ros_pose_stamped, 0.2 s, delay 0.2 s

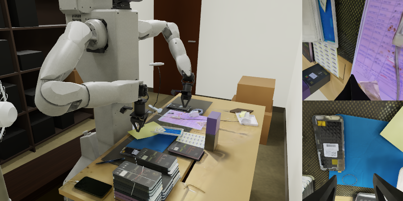R 281 -104 123, -3 0 -100, -25 97 0, 49. L 324 332 113, 19 -59 -79, -25 74 -62, 0. Camera 958 -983 679, -53 77 -34, 82 57 0
right_pose: {position: {x: 0.2813, y: -0.1043, z: 0.1228}, orientation: {x: 0.125, y: -0.992, z: 0.000, w: 0.017}}
right_gripper: {position: 0.0491}
left_pose: {position: {x: 0.3236, y: 0.3319, z: 0.1131}, orientation: {x: -0.153, y: 0.932, z: -0.324, w: 0.049}}
left_gripper: {position: 0.0000}

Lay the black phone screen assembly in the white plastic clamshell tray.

right_pose: {position: {x: 0.2672, y: -0.1567, z: 0.1233}, orientation: {x: 0.113, y: -0.994, z: 0.003, w: 0.007}}
right_gripper: {position: 0.0499}
left_pose: {position: {x: 0.3238, y: 0.3319, z: 0.1133}, orientation: {x: -0.153, y: 0.932, z: -0.324, w: 0.049}}
